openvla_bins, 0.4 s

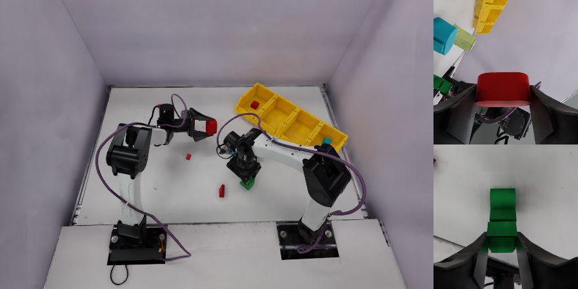R 124 136 936, -3 50 86, 70 -61 38, 31. L -28 -73 979, 95 -9 29, 4 -91 -42, 63. Camera 931, 1 -51 -86

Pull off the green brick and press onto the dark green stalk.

130 129 128 133 125 130 0 128 128 128 128 128 128 59
